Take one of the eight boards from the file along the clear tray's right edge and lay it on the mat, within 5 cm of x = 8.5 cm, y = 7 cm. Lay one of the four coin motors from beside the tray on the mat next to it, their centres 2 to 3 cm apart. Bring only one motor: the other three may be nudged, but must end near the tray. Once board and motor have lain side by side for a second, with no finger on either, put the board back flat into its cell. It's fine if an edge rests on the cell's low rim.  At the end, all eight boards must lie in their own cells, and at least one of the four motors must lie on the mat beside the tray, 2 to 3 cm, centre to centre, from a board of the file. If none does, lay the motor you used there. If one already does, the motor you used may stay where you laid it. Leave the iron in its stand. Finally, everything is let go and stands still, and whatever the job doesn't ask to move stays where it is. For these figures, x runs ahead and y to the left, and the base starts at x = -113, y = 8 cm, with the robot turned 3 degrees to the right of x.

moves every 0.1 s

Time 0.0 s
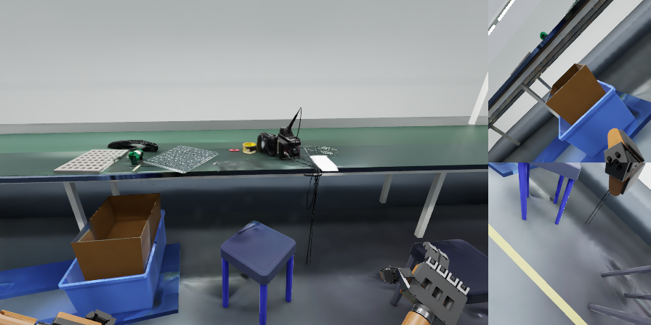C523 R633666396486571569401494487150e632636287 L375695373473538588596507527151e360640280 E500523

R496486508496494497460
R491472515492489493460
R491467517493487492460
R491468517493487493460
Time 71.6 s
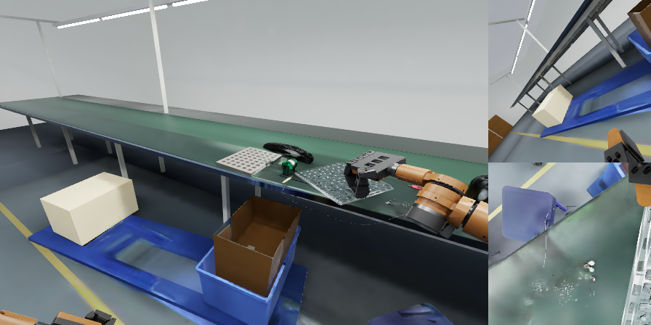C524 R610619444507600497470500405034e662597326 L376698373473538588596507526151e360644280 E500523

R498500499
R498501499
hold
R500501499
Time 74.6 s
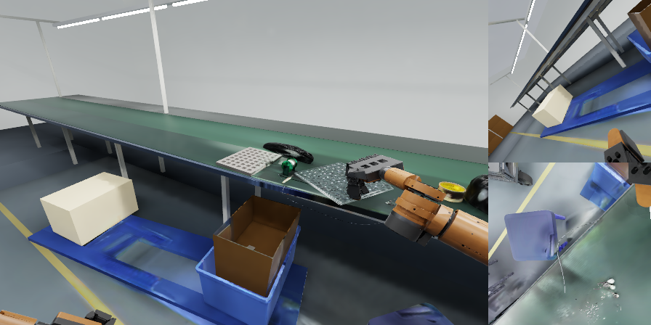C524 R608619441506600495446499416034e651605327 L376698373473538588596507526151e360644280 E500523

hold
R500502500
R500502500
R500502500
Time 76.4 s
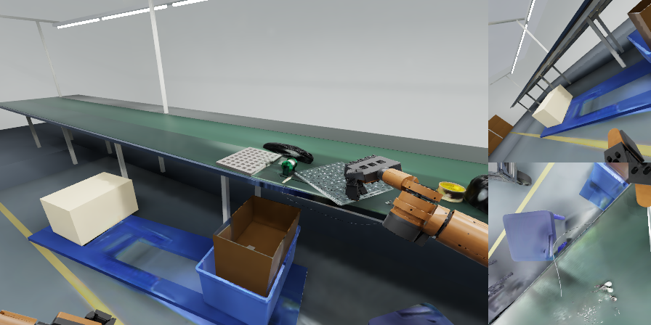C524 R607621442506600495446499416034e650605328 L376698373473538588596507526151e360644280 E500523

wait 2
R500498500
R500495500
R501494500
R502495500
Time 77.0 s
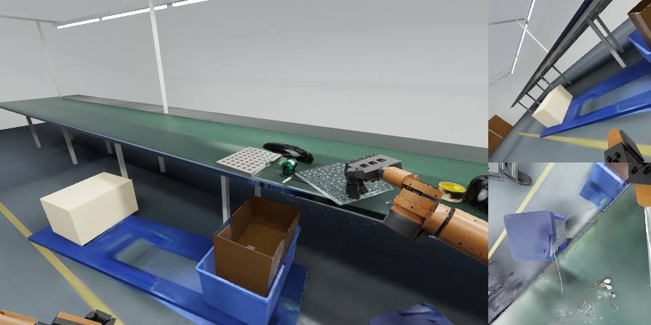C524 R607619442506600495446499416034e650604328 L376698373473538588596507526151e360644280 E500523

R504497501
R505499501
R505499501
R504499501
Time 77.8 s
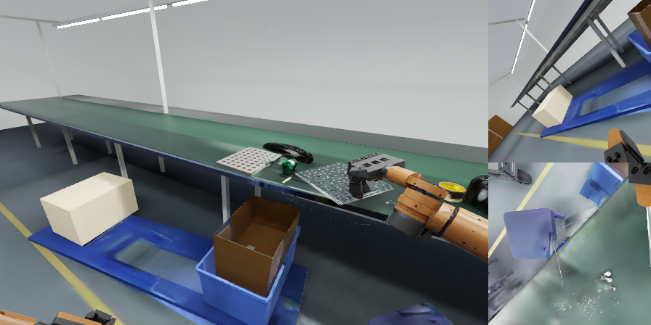C524 R610619443506600495446499416034e652604328 L376698373473538588596507526151e360644280 E500523

R502501500e497505498
R501502500e496506498
R499503500
R500503500
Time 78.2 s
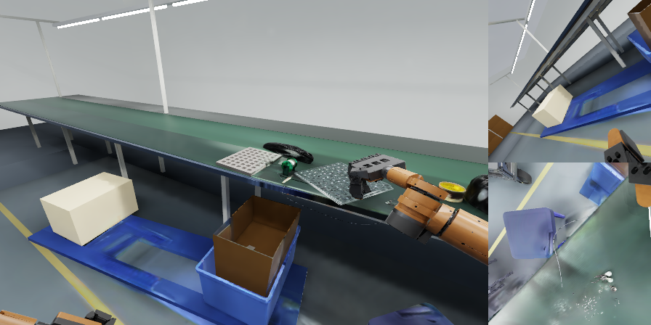C524 R611620443506600495446499416034e651605327 L376698373473538588596507526151e360644280 E500523

R500502500
R500502500
R500502500
R500502500
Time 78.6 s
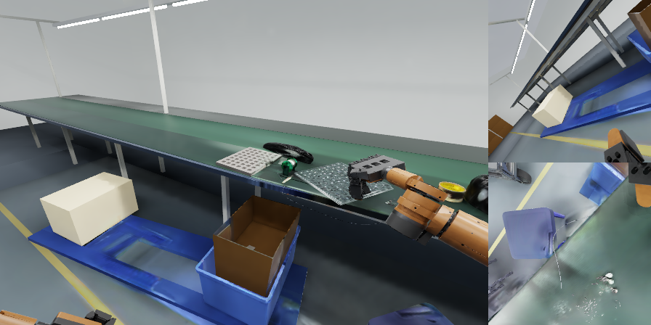C524 R611620443506600495446499416034e651606327 L376698373473538588596507526151e360644280 E500523

R500502499
R499502499
hold
R499500499
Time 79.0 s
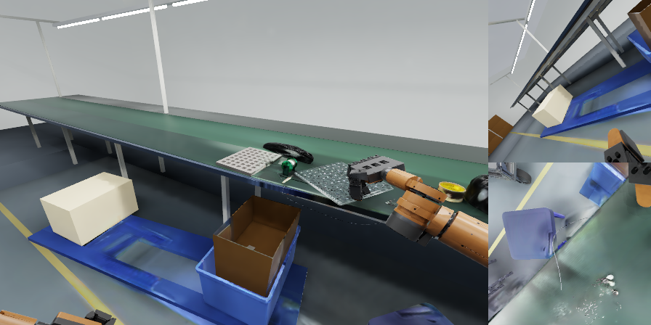C524 R610621442506600495446499416034e651606327 L376698373473538588596507526151e360644280 E500523

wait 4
R499500500
R498500500
R498498499
R498496499
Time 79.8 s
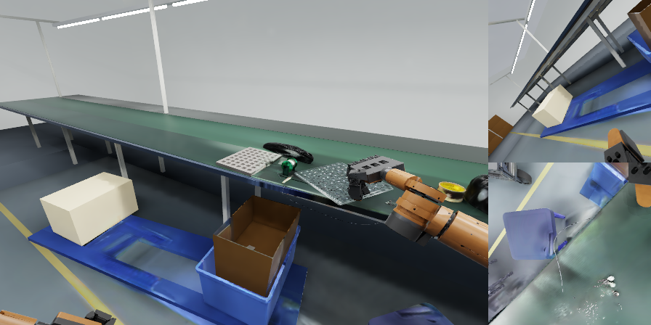C524 R610620442506600495446499416034e650606327 L376698373473538588596507526151e360644280 E500523

R498495498
R499495498
R499495497
R498496496
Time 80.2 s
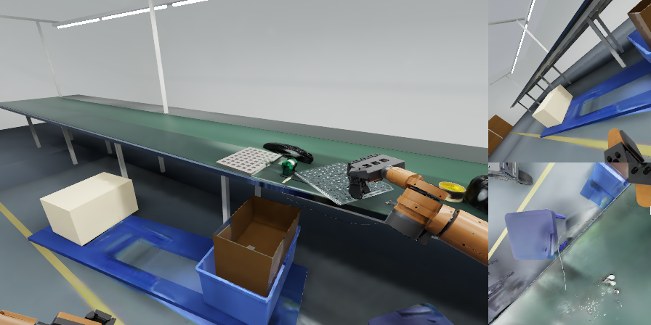C524 R609618441506600495446499416034e651605327 L376698373473538588596507526151e360644280 E500523

R498497497
R499499498
R500499498
hold
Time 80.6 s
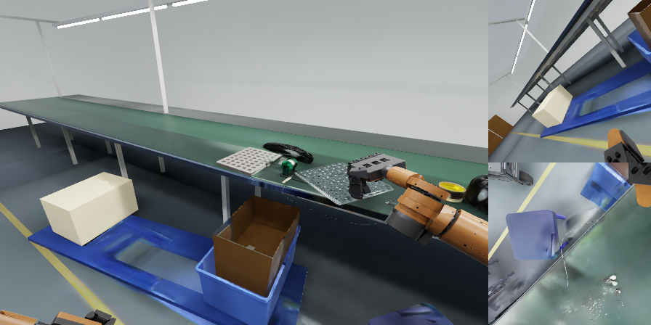C524 R609618440506600495446499416034e651606327 L376698373473538588596507526151e360644280 E500523

hold
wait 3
R499500499
R499499498
R499499498
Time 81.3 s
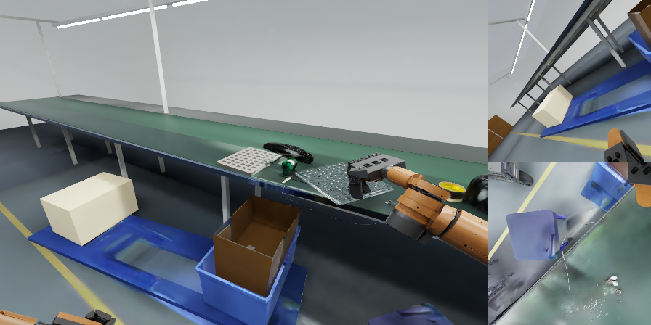C524 R609618439506600495446499416034e651606327 L376698373473538588596507526151e360644280 E500523

R499500498
R499500498
R499499498
R499499498
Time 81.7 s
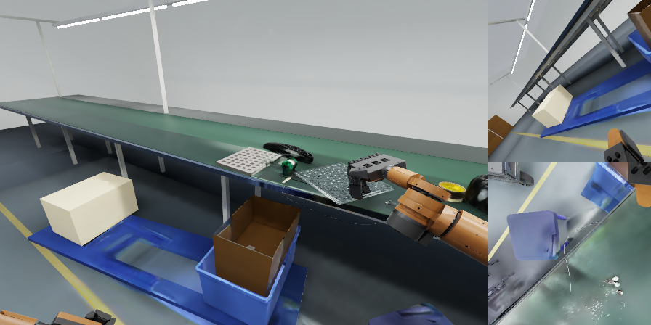C524 R608617438506600495446499416034e651606327 L376698373473538588596507526151e360644280 E500523

R499500498
R499500498
R499500498
R499500498
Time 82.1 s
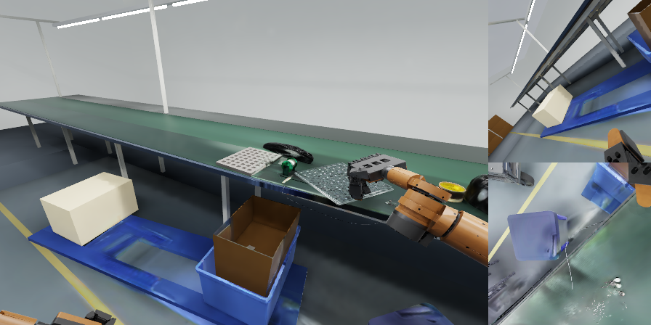C524 R608617438506600495446499416034e651606327 L376698373473538588596507526151e360644280 E500523

R500500498
hold
hold
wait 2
R500500502
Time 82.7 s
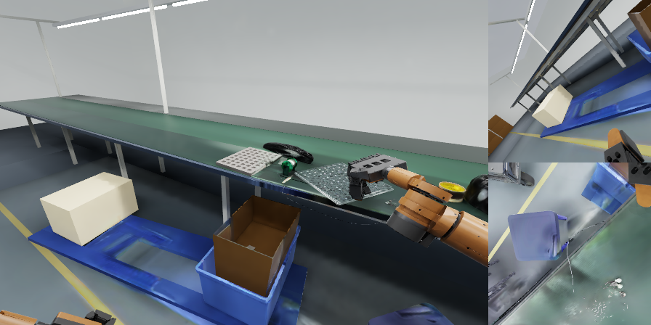C524 R608617437506600495446499416034e651606327 L376698373473538588596507526151e360644280 E500523

R500499504
R499499505
R499500505
R500500504
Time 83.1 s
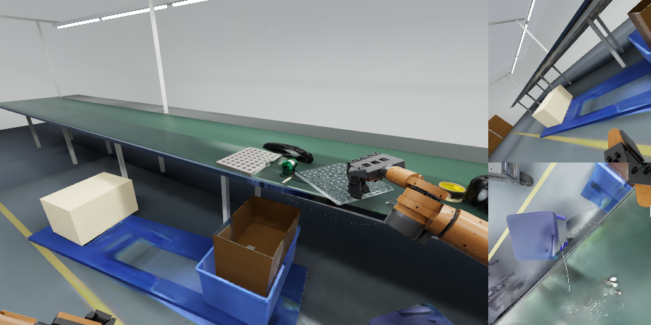C524 R608617439506600495446499416034e650605327 L376698373473538588596507526151e360644280 E500523

R500500503
R499500503
R499500503
R499500503
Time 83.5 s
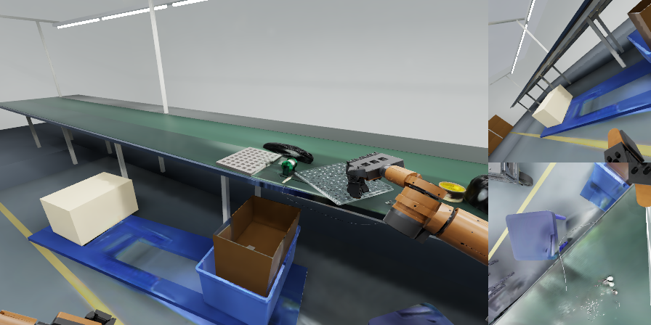C524 R608617441506600495446499416034e650605328 L376698373473538588596507526151e360644280 E500523

R499500503
R500500502
R500500502
R499500502
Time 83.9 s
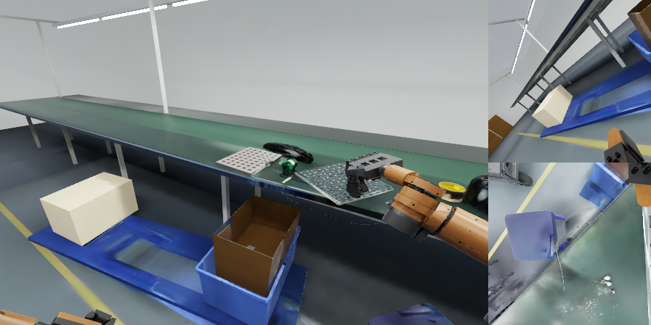C524 R608617442506600495446499416034e649605328 L376698373473538588596507526151e360644280 E500523

R499500502e495503500
R500500502e495504500
R499500502
R499500503
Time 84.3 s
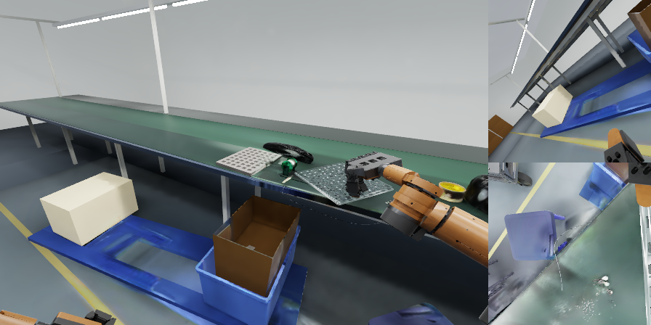C524 R607617443506600495446499416034e647605329 L376698373473538588596507526151e360644280 E500523

R499500503
R500500502
hold
hold
